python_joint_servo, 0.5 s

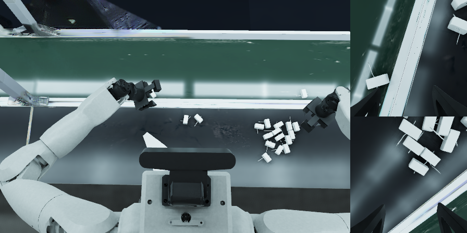R joints -42 -85 66 101 17 26 66, 446 -511 128, -4 3 -100, 72 69 0, 60. L joints 33 53 -55 -103 20 40 42, 530 145 94, 18 -51 -84, -95 -30 -2, 60. Camera 43 16 1327, 31 2 -95, 3 -100 -1
right.servo_j([-0.729, -1.488, 1.154, 1.754, 0.300, 0.445, 1.145])
right.gripper.move(0.060)
left.servo_j([0.573, 0.918, -0.965, -1.794, 0.346, 0.698, 0.739])
left.gripper.move(0.060)

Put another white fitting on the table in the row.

right.gripper.move(0.061)
left.servo_j([0.517, 0.809, -0.876, -1.648, 0.412, 0.769, 0.578])
left.gripper.move(0.061)
